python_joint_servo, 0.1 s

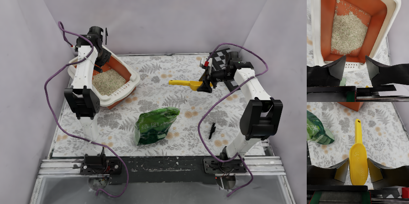R joints -2 98 82 -52 -53 -63, 370 -197 184, 24 79 -56, 96 -29 1, 58. L joints -3 124 135 -77 -17 -64, 480 306 215, 39 27 -88, 86 -44 25, 64. Camera -178 34 940, 51 1 -86, -1 -100 -1
right.servo_j([-0.033, 1.706, 1.429, -0.902, -0.931, -1.095])
right.gripper.move(0.058)
left.servo_j([-0.045, 2.165, 2.357, -1.353, -0.293, -1.125])
left.gripper.move(0.064)

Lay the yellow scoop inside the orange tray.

right.servo_j([0.058, 1.762, 1.500, -0.829, -0.870, -0.954])
right.gripper.move(0.017)
left.servo_j([-0.045, 2.165, 2.357, -1.354, -0.293, -1.125])
left.gripper.move(0.062)
